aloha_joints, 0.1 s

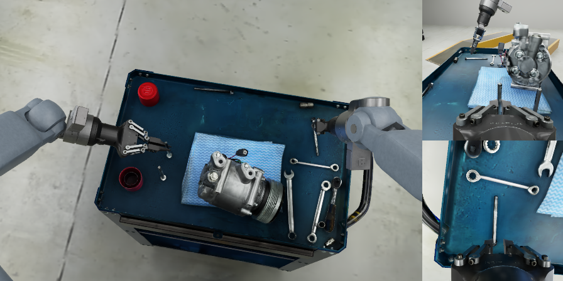R joints -131 -55 65 84 -44 25 -7, 601 -200 41, 34 22 -91, -25 96 14, 18. L joints 154 33 -79 -75 -76 -33 55, 463 163 70, 7 -92 -38, -100 -8 0, 7. Camera 129 -8 1160, 32 6 -94, 18 -98 0
[2.688, 0.584, -1.381, -1.301, -1.330, -0.579, 0.958, 0.07, -2.285, -0.964, 1.136, 1.464, -0.772, 0.433, -0.124, 0.17]

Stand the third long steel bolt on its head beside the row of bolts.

[2.694, 0.587, -1.382, -1.296, -1.331, -0.583, 0.959, 0.02, -2.296, -0.971, 1.136, 1.452, -0.756, 0.436, -0.137, 0.17]
